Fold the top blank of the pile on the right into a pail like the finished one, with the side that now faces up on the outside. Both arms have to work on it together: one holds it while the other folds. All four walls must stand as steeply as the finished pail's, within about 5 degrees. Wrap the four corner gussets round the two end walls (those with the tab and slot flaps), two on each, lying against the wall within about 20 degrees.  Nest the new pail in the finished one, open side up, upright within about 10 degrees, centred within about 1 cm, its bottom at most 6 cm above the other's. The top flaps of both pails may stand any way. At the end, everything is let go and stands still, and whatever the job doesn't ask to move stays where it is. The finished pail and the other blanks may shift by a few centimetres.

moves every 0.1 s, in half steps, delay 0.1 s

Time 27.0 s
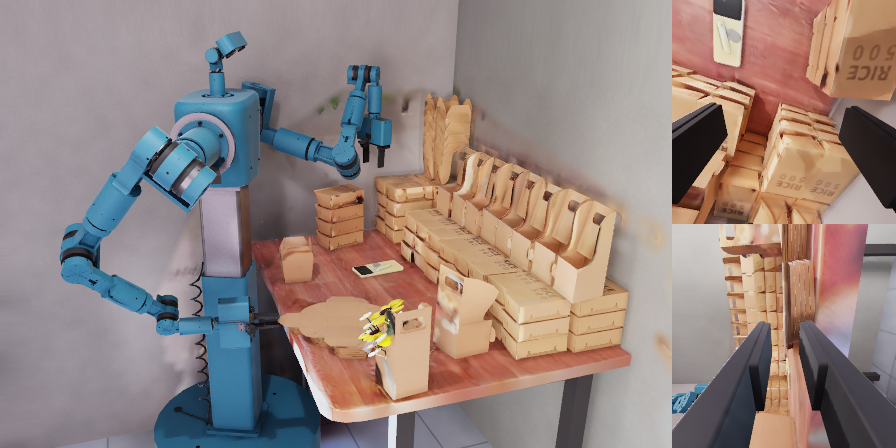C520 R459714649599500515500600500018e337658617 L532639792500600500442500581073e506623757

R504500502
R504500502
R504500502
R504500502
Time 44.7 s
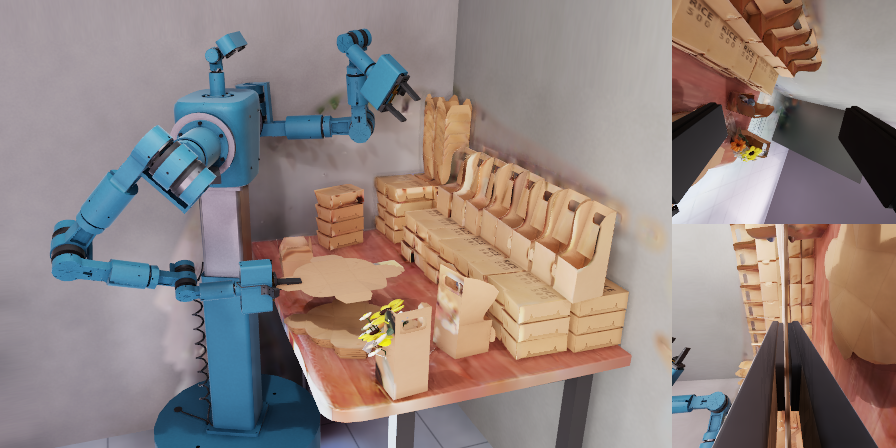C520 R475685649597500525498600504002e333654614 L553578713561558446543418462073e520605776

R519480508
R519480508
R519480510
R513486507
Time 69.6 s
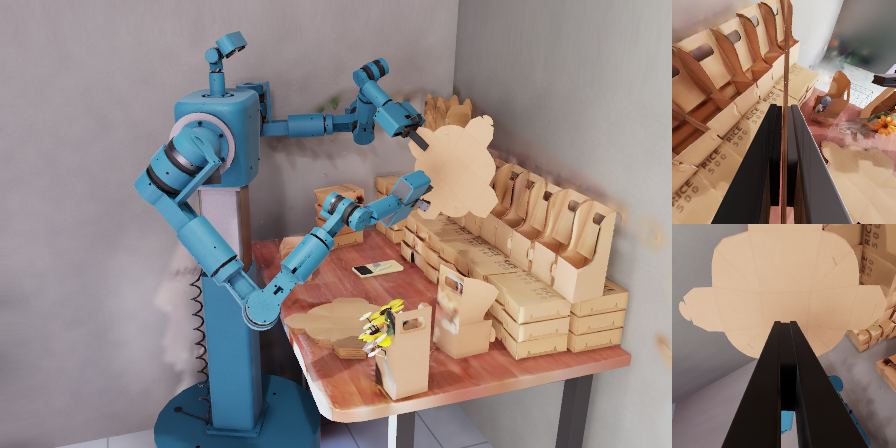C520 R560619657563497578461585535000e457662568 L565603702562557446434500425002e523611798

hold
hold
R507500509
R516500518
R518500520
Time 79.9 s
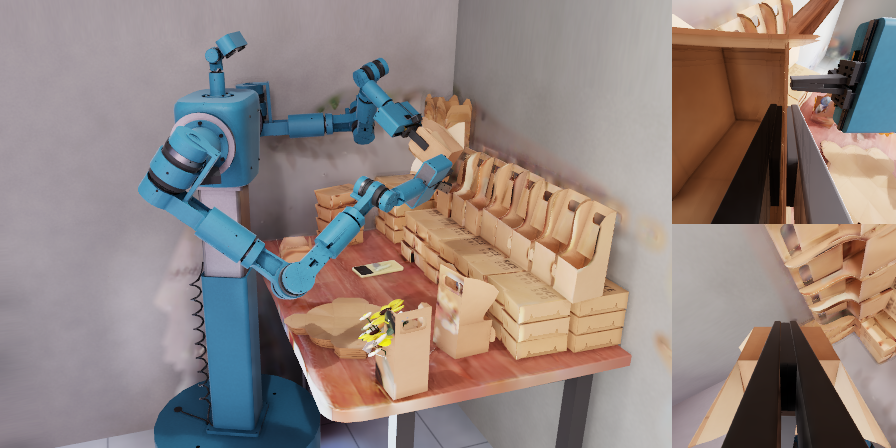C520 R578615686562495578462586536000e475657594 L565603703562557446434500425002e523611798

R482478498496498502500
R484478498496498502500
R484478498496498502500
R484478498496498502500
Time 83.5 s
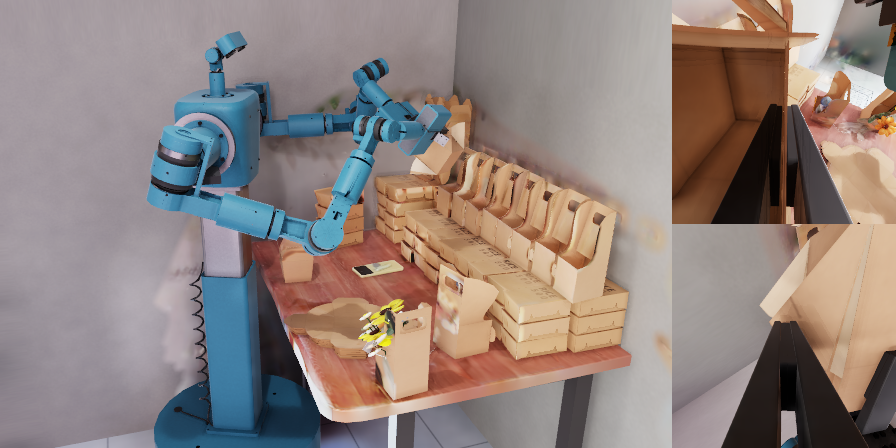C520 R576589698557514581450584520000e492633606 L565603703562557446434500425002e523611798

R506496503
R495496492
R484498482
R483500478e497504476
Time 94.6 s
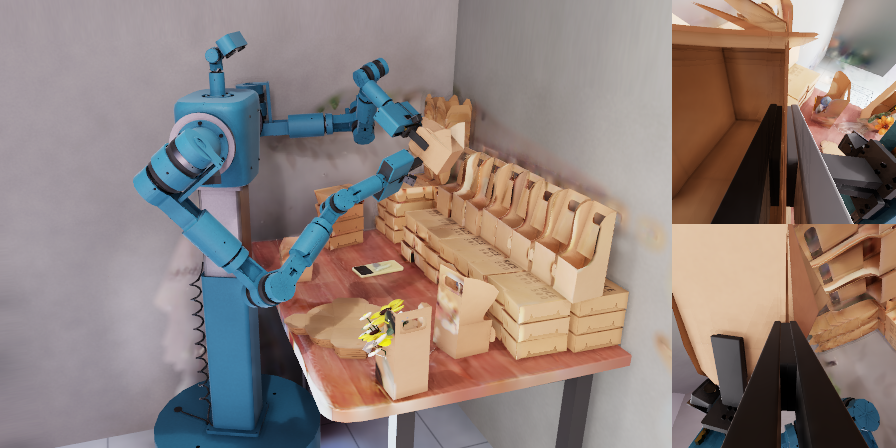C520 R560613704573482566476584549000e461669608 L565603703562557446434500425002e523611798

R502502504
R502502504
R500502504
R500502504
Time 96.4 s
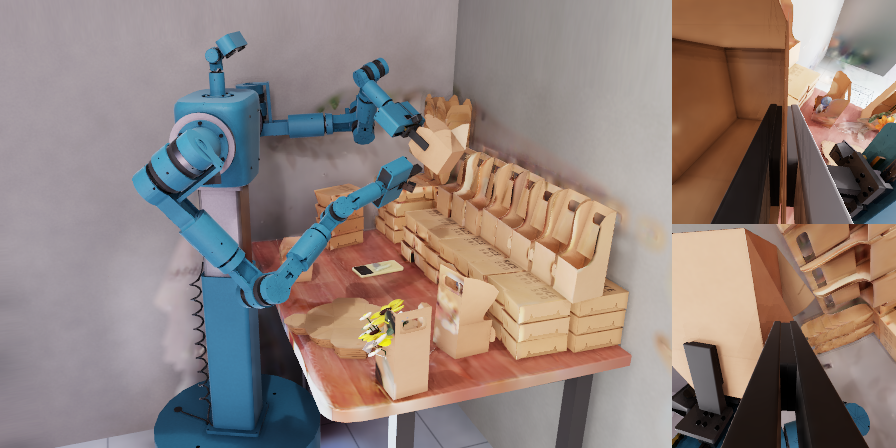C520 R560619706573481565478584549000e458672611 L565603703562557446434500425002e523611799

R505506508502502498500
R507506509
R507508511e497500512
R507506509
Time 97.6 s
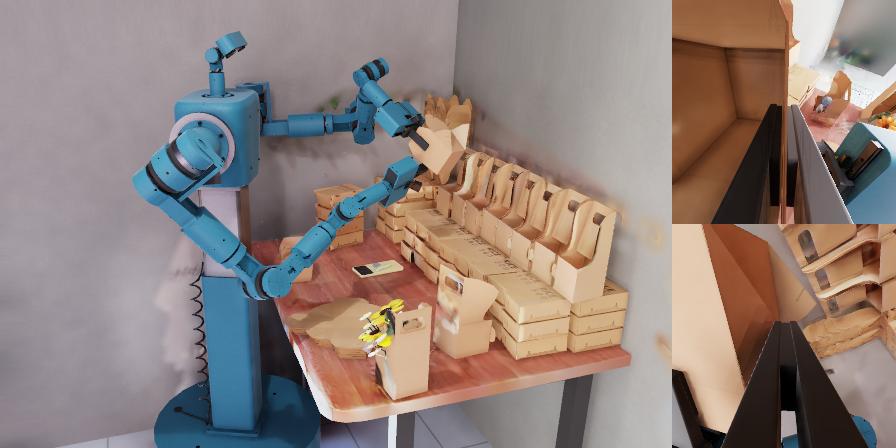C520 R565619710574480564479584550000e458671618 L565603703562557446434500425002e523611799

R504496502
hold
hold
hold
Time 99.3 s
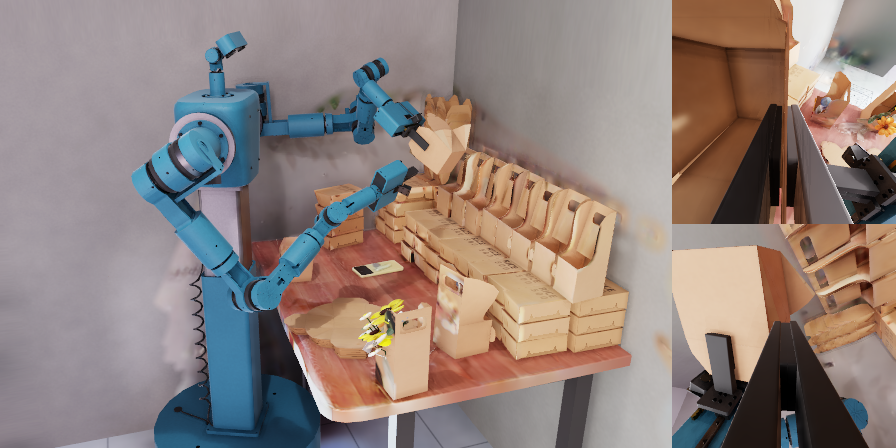C520 R556620701574479564479583551000e452675609 L565603703562557446434500425002e523611799

R489502475498500500500
R487502473498498502500
R492500483
R498500482500500502500e498500484
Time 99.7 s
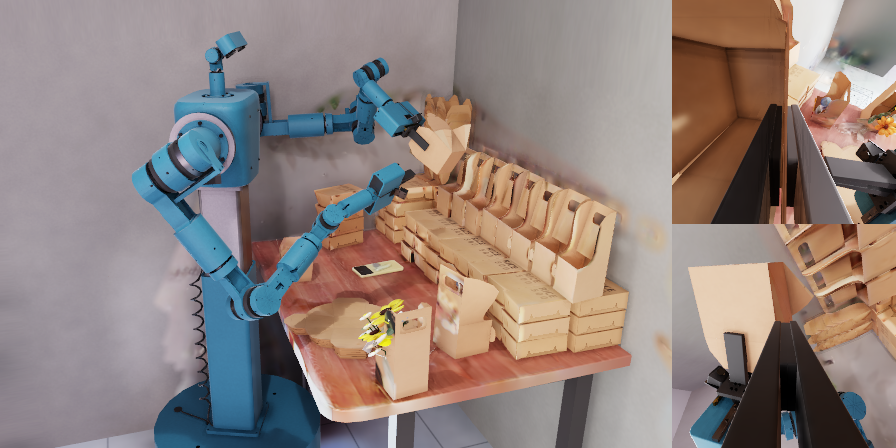C520 R554621695574481565477583551000e453675600 L565603703562557446434500425002e523611799

R497498476e498498478
R495498474500498504500
R495500472
R495498472500498502500
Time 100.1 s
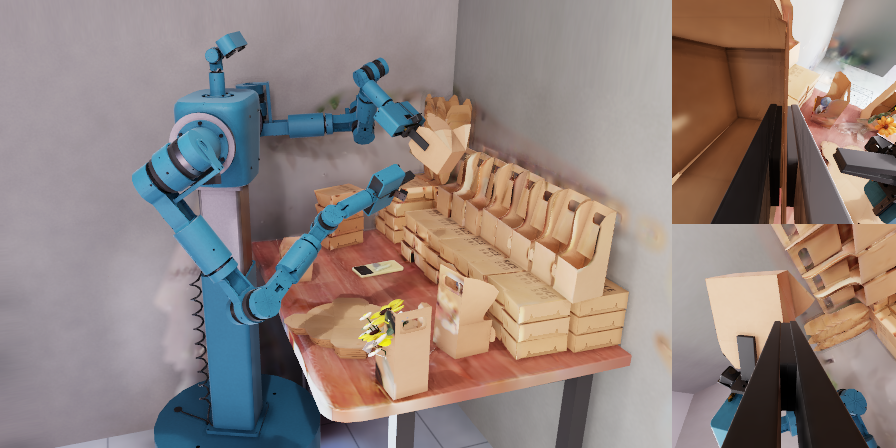C520 R553620691574482565475582551000e453674594 L565603703562557446434500425002e523611799

R497498472500498504500
R497498472
R496498480500498502500
R498500480
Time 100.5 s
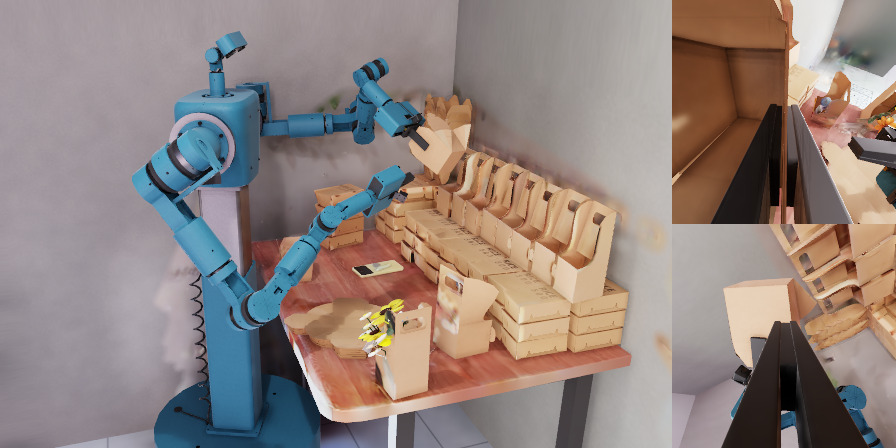C520 R552620685573483566472581551000e453672587 L565603703562557446434500425002e523611799

R497498476500498504500e497496476
R495498472
R495496472500500502500
R497500472500498504500
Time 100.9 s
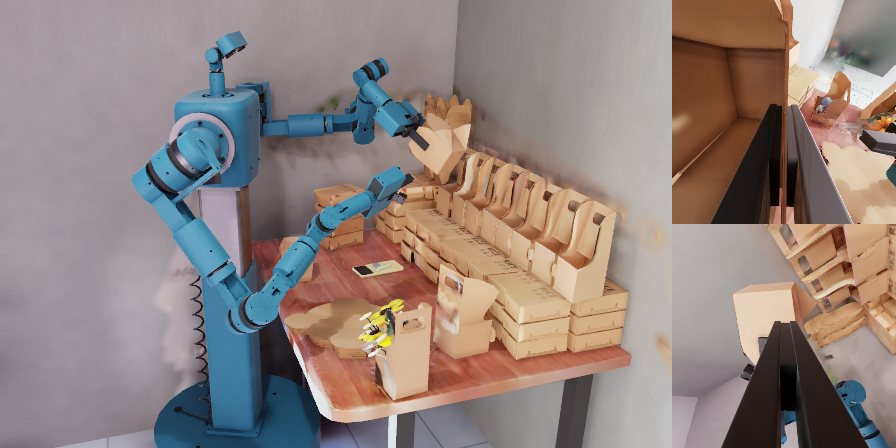C520 R551620680572485567469580551000e453670581 L565603703562557446434500425002e523611799

R497498472
R497498474500500502500
R496500480
R496500482500498502500
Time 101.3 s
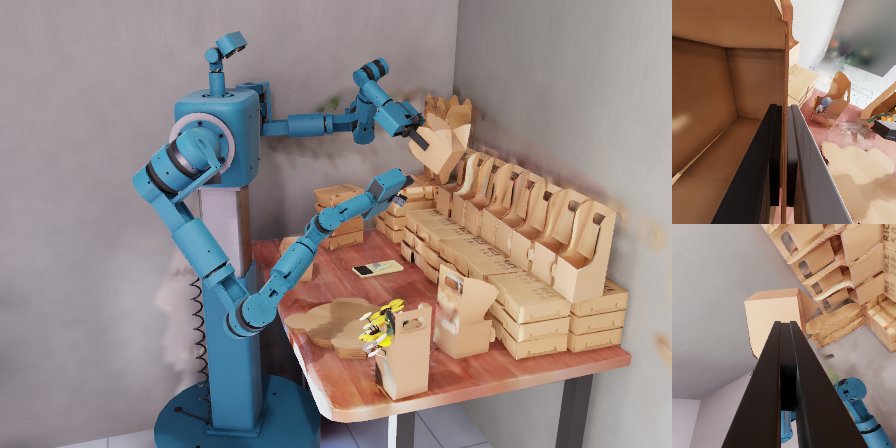C520 R550619675572486568467579551000e452668574 L565603703562557446434500425002e523611799

R498500482e503484470
R498498482498500502500
R498498484498500502500
R498498486500498502500
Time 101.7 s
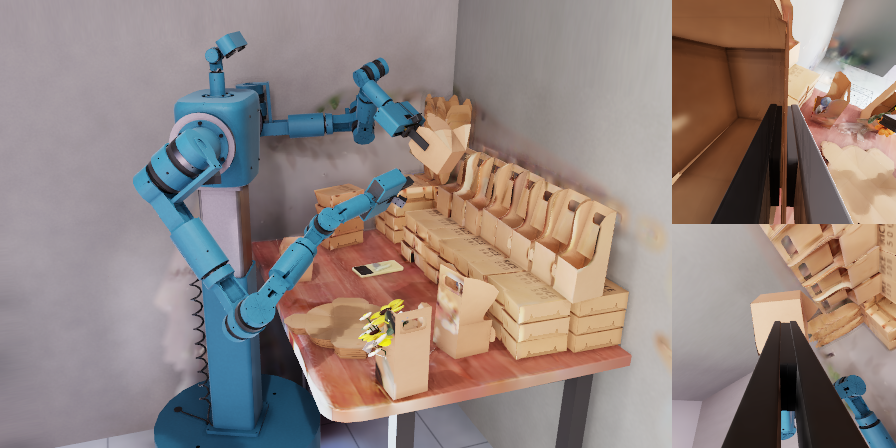C520 R550619671572487568465579551000e452666569 L565603703562557446434500425002e523611799

R499500488
R499500488
R497500488500500502500
R497500490
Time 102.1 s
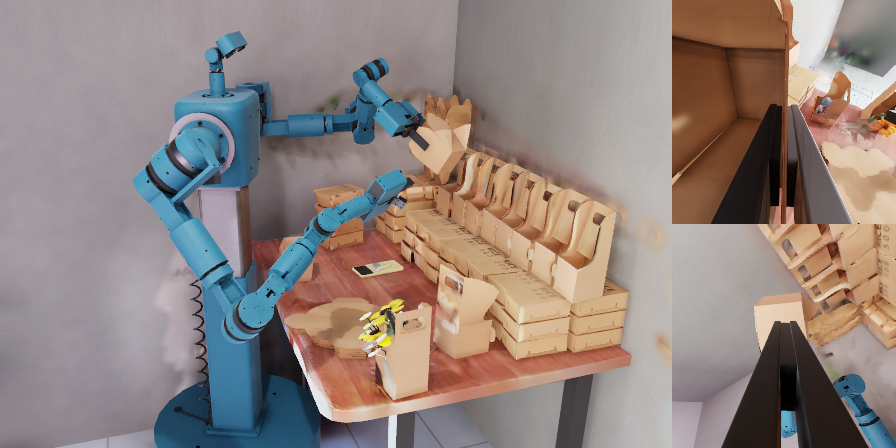C520 R549619668571488569464578551000e452664565 L565603703562557446434500425002e523611799

R499498492
R499500492
R499500494500498502500
R499500494
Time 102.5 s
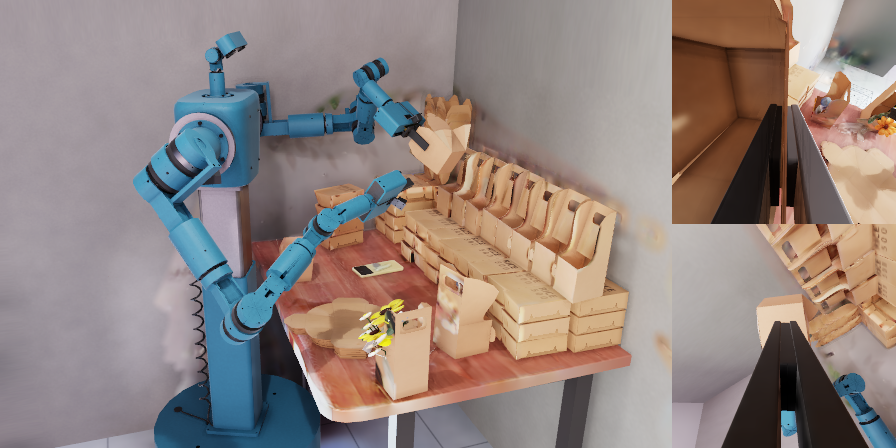C520 R549619667571489569463578551000e451663563 L565603703562557446434500425002e523611799

R499498494
R499500494
R499500494
R500500496
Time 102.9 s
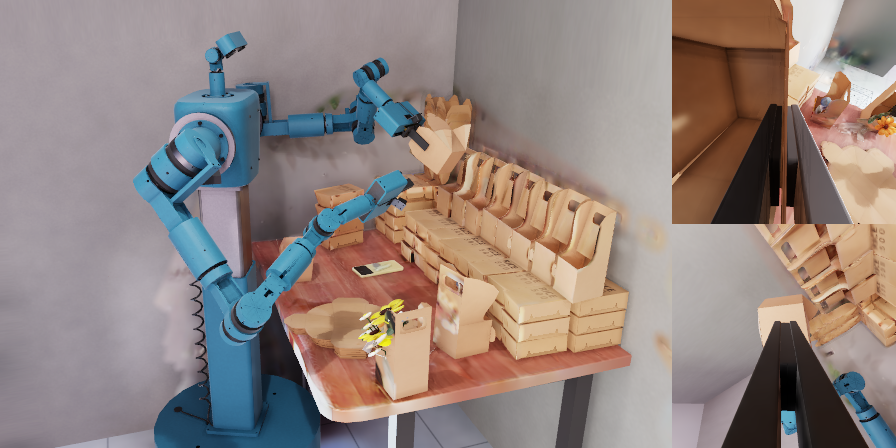C520 R549619665571489569462577551000e451662562 L565603703562557446434500425002e523611799

R500500496
R500500496
R500500496500500502500
R497498494
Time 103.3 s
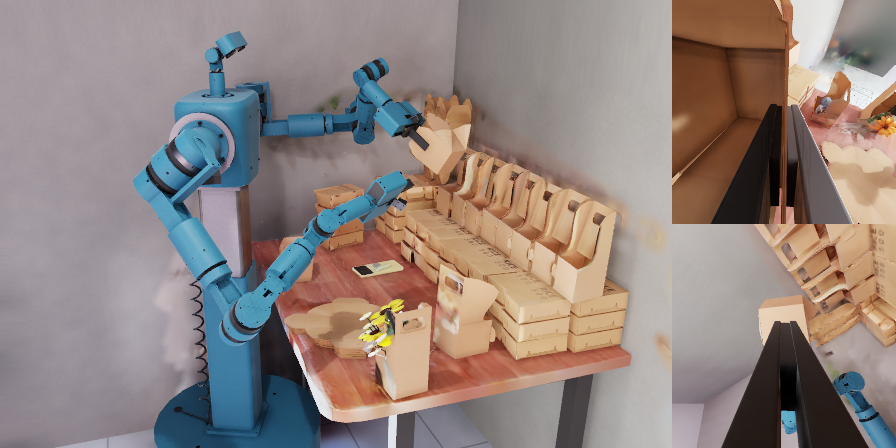C520 R549619665571489570462577551000e451662561 L565603703562557446434500425002e523611799

R497498494
R500500496
R500500496
hold
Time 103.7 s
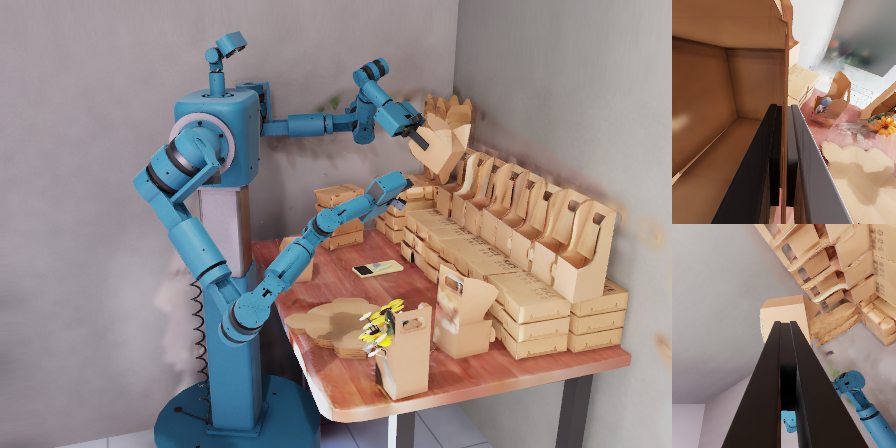C520 R548618664571490570461577551000e451661560 L565603703562557446434500425002e523611799

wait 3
Le500498498
L502500500498498502499e500498498
L500500500496496504499e500498498
L500500500493494507499e500498500
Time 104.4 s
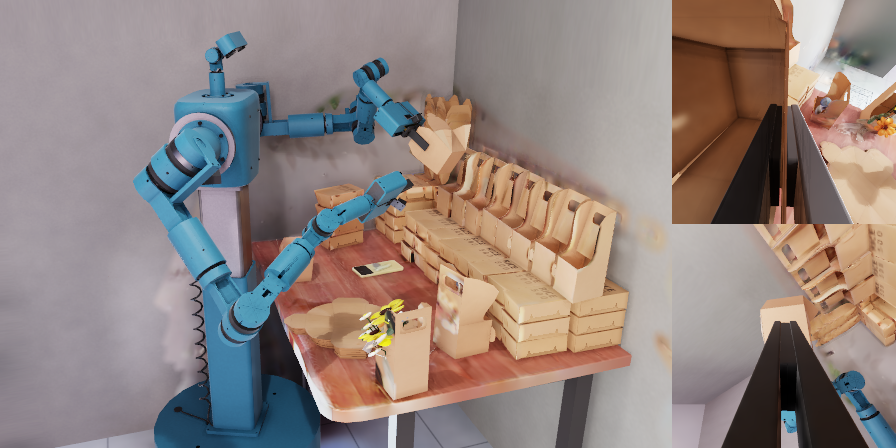C520 R548619663571490570461577551000e451661559 L565603703562557446435499424002e523611799

L500500500489490509499e500500500
L500500500489488511499e500500498
L500500498487488511499e500498498
L500500500483486514499e500500502
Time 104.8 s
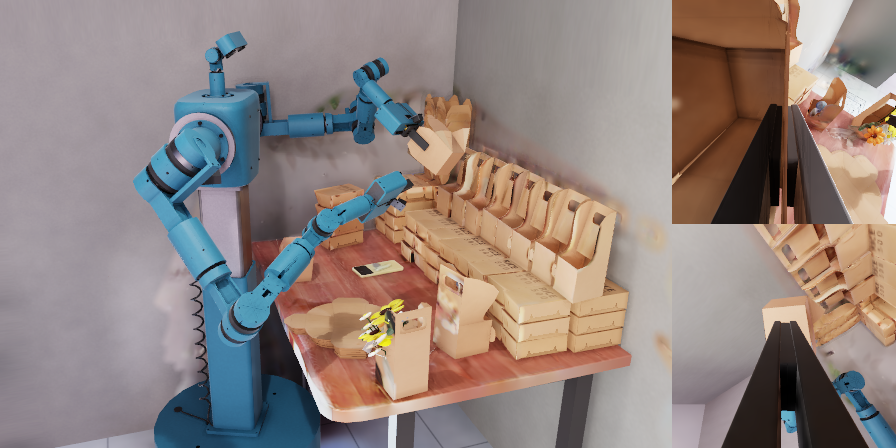C520 R548619663571490570461577551000e451661559 L565603703562557446441488420002e523611799

L500500502482484516499e500500500
L500500500482482516499e500500498
L500500498480480518499e500498498
L500500500478480521499e500500500
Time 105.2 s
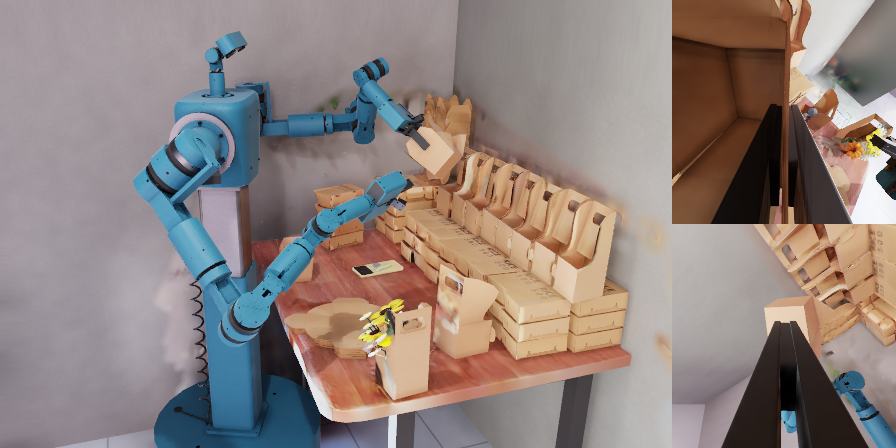C520 R548619663571490570461577551000e451661559 L565603703562557446455469416002e523611799

L500500500476478521499e500500500
L500500500476476521499e500500500
L500500500474476521499e500500500
L502500500472476523499e500502502
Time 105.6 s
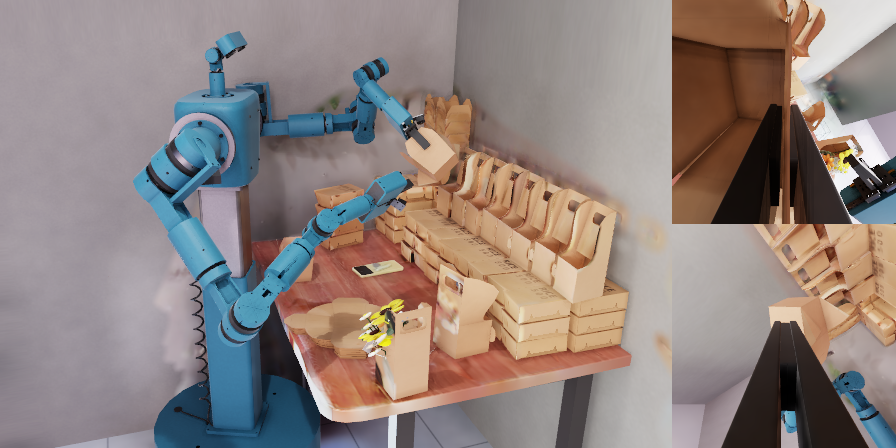C520 R548619663571490570461577551000e451661559 L565603703562557446477447418002e523611799

L502500500473476525499e500500500
L500500500473474525499e500500500
L500500500473474525499e500500500
L500500500471474525499e500500500
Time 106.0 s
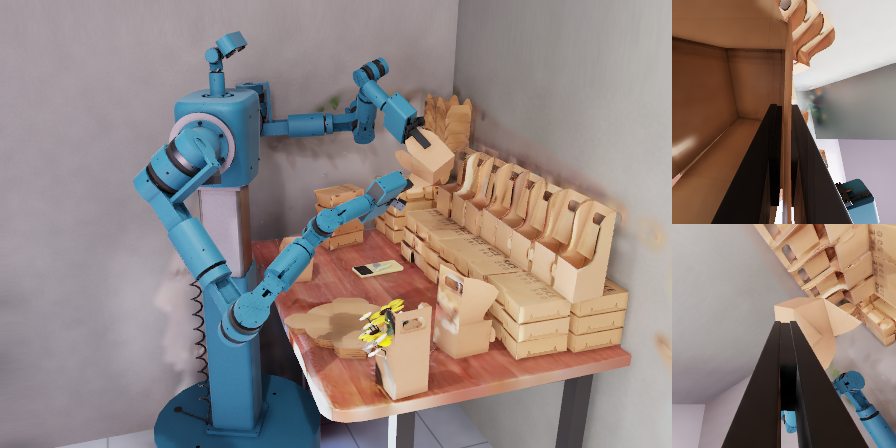C520 R548619663571490570461577551000e451661559 L565603703562557446505429430002e523611799

L500500500471472525499e500500500
L500500500471472527499e500500500
L500500500469472528499e500500500
L500500500469472526499e500502500
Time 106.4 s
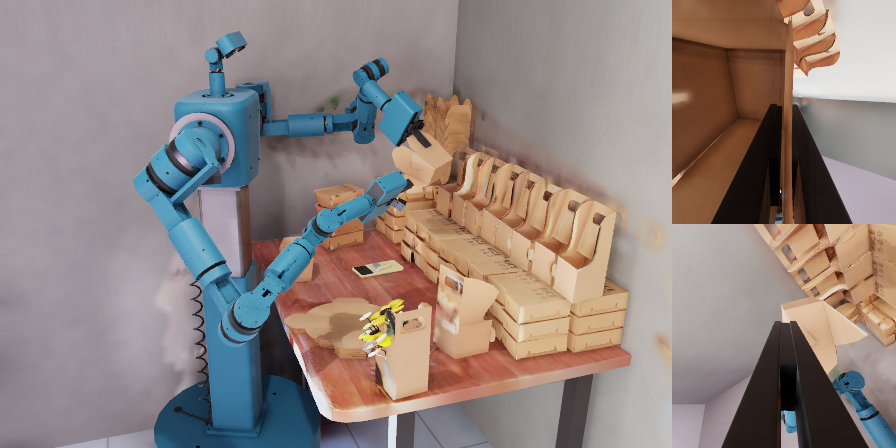C520 R548619663571490570461577551000e451661559 L565603703561558446534419452002e523611799

L500500500471472525499e500500500
L500500500471472527499e500498500
L500500500469472528499e500500500
L500500500471472525499e500500500
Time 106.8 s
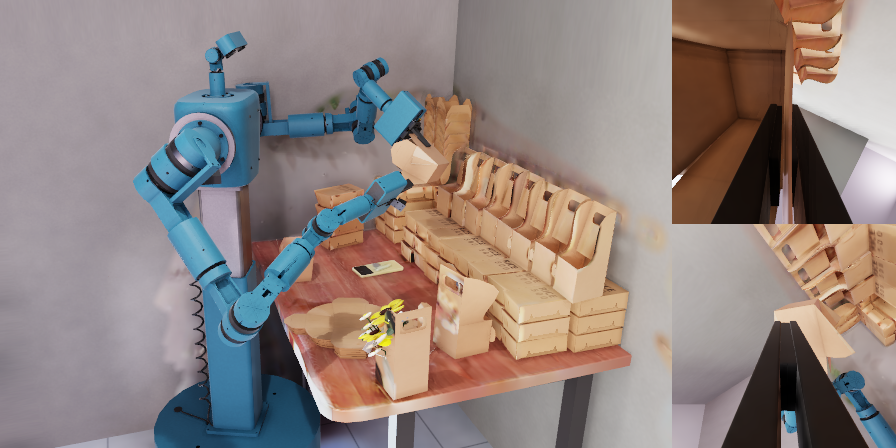C520 R548619663571490570461577551000e451661559 L565603703561557446559421483002e523611799

L500500500473474525499e500500500
L500498500471474525499e500500500
L500500500471474525499e500500500
L500500500474476523499e500500500
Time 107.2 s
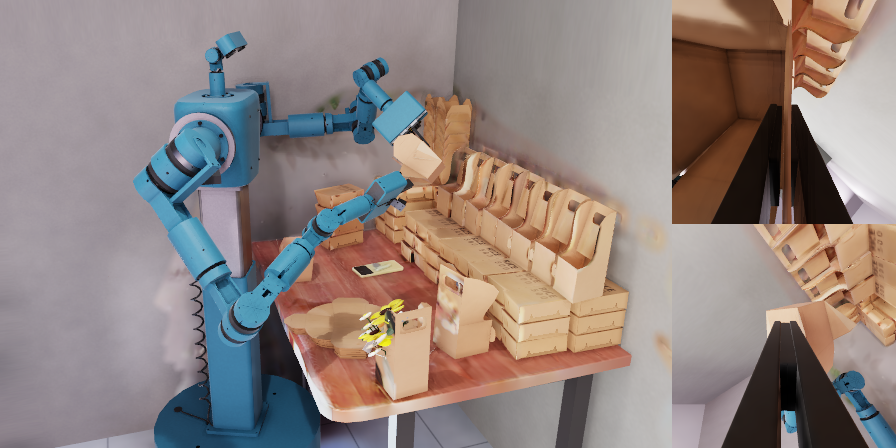C520 R548619663571490570461577551000e451661559 L565603703561557445574434514002e523611799

L500500500474476523499e500500500
L500500500474476521499e500500500
L500500500476478521499e500500500
L502500500478480521499e500500498
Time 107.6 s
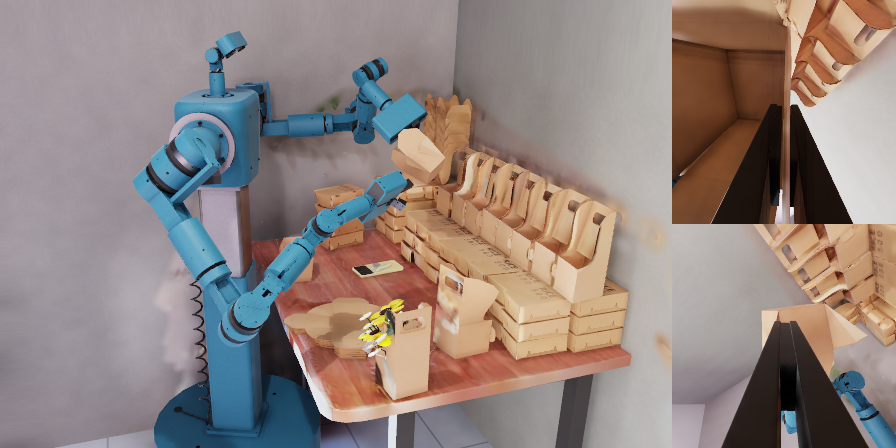C520 R548619663571490570461577551000e451661559 L565603702561557445579453540002e523611799

L502500500480482518499e500500500
L500500500480482516499e500500500
L500500500482482516499e500500498
L500500500486486516499e500498498
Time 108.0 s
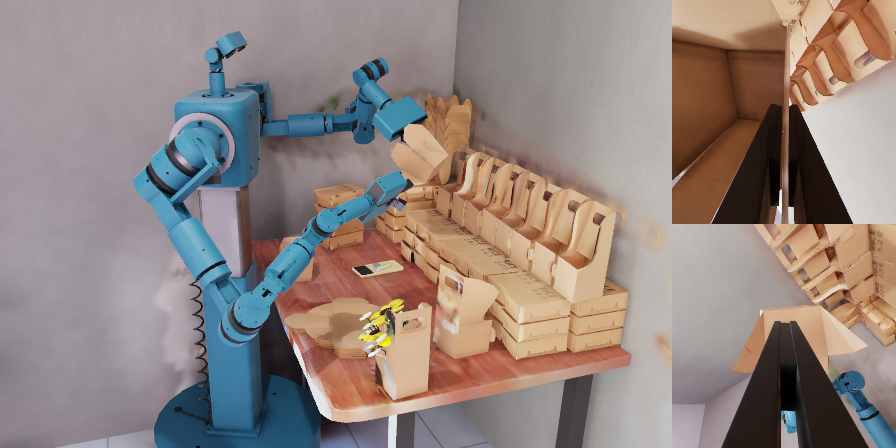C520 R548619663571490570461577551000e451661559 L565603702561557445577472557002e523611799

L500500498487488511499e500498500
L500500500487488509499e500500500
L500500500489490509499e500500500
L500500500491492507499e500500500
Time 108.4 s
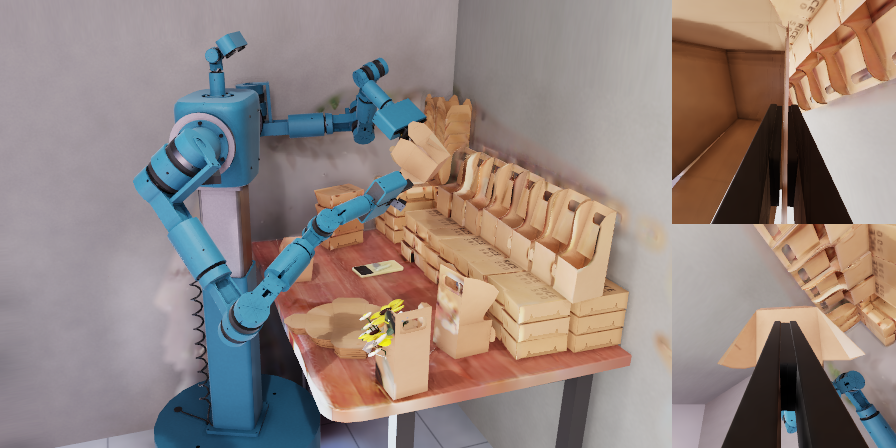C520 R548619663571490570461577551000e451661559 L565603703561557445573486566002e523611799

L500500500494496505499e500500500
Le500498498
Le500498498
hold
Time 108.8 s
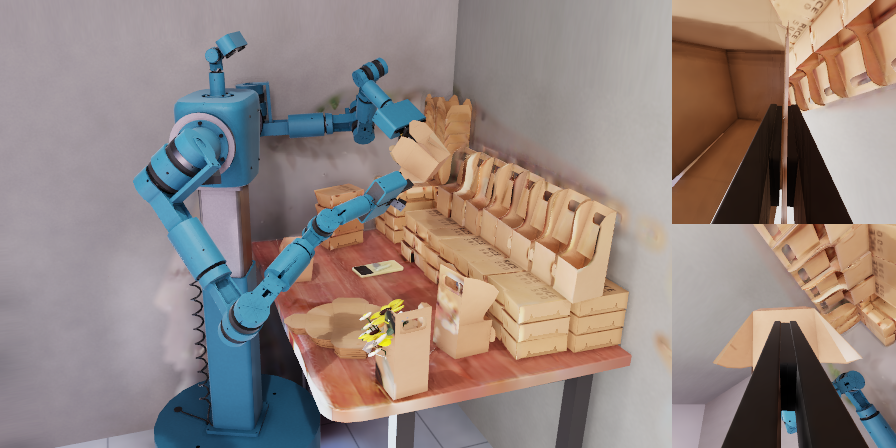C520 R548619663571490570461577551000e450662560 L565603702561557445572489569002e523611799

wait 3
R495502511500504500500
R488504519502510498500
R485504526502510496500
R487506526502510498500
R487504524502510498500
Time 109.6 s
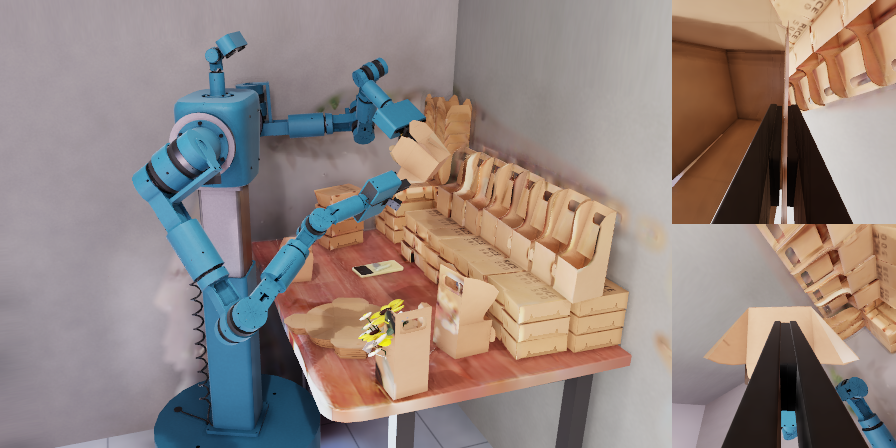C520 R546619666576488564467578553000e448668568 L565603702561557445572489569002e523611799

R488502517502506498500
R490504517502506498500
R490504519500510498500
R488504521502508498500
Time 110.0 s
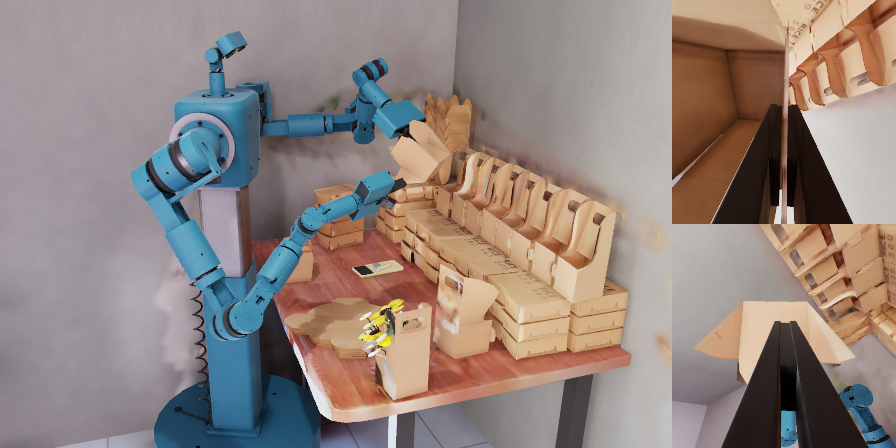C520 R544620670580486559472578556000e444675579 L565603702561557445572490569002e523611799

R488502519502508498500
R490504515500508498500
R492502515502506498500
R493504513502506498500
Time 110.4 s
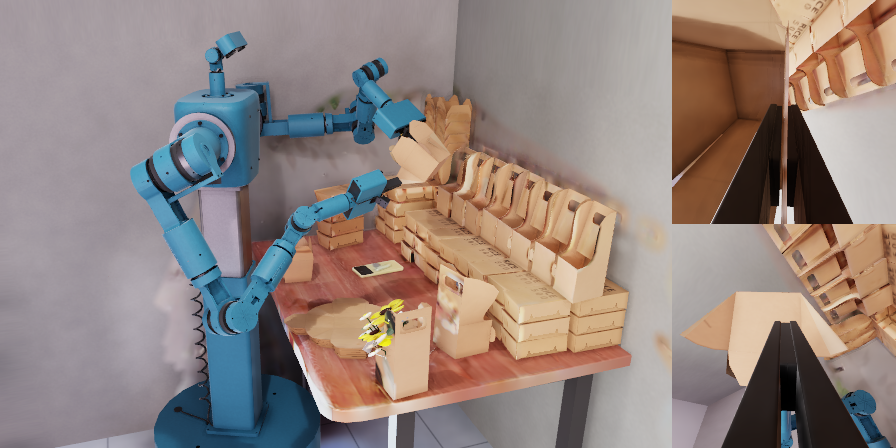C520 R542620674583484554477579558000e439679589 L565603702561557445572490569002e523611799

R493504513
R497502506
R501500506500502500500
R503498508
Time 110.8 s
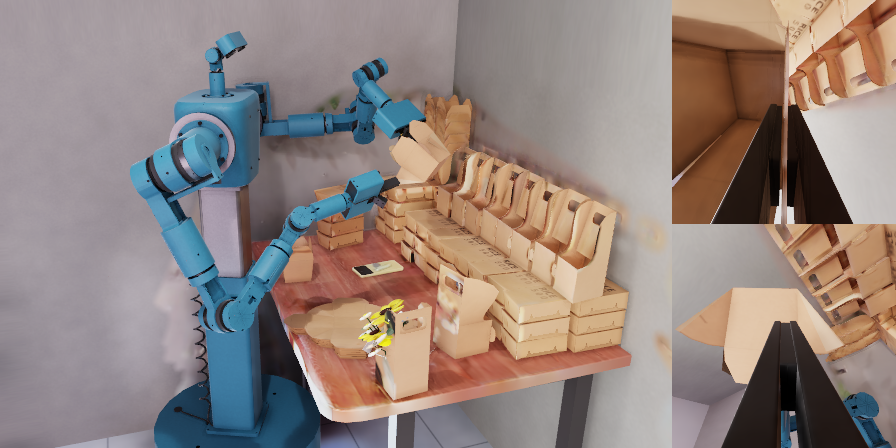C520 R541621676584483552479578559000e437681594 L565603702561557445572490569002e523611799

R503498510
R503498508
R501498508
R501500506500502500500
